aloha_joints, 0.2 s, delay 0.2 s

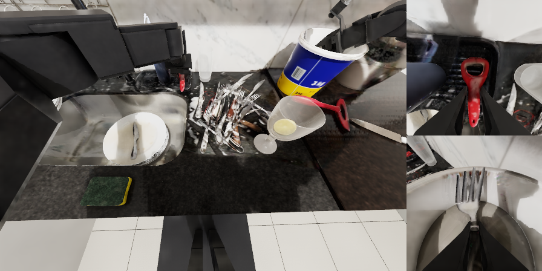R joints -94 56 102 -55 -90 47 39, 693 -384 132, 47 48 -74, 72 -70 1, 14. L joints 82 -18 -92 70 94 56 -63, 715 114 31, 27 2 -96, 7 -100 0, 26. Torso joints 80. Base. Camera 215 25 357, 50 -2 -87, -1 -100 1
[1.439, -0.311, -1.602, 1.213, 1.646, 0.974, -1.093, 0.26, -1.639, 0.973, 1.783, -0.957, -1.572, 0.822, 0.675, 0.14, 0.080, 0.000, 0.000, 0.000]

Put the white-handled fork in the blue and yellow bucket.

[1.439, -0.311, -1.602, 1.212, 1.645, 0.974, -1.093, 0.23, -1.638, 0.976, 1.783, -0.957, -1.572, 0.819, 0.675, 0.09, 0.080, 0.000, 0.000, 0.001]
